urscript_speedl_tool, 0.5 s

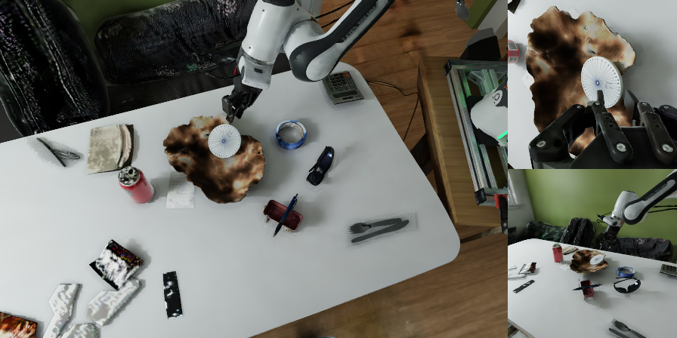R -58 764 561, -33 93 -19, 65 37 66, 34. Camera 881, 0 89 46, 100 0 0

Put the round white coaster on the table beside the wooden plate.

speedl(in_tool([-0.007, 0.020, 0.070, -0.04, -0.06, -0.07]), a=5)
rq_move(158)
